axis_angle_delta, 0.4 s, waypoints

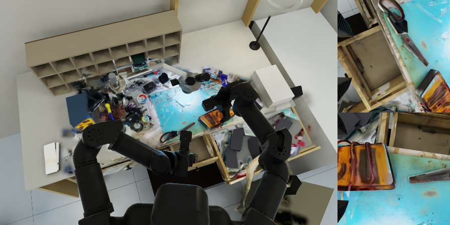R 563 -214 64, -11 8 -99, 88 47 -6, 94. L 332 -51 93, 37 -14 -92, -14 -99 9, 65. Camera 49 40 1222, 41 0 -91, 3 -100 2

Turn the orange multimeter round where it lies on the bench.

right position: -0.8 0.5 -4.5; rotation: -0.59 0.79 0.13 1.2; gripper: 9.4
left position: 5.1 5.4 -1.4; rotation: -0.15 -0.42 -0.90 25.7; gripper: 6.6
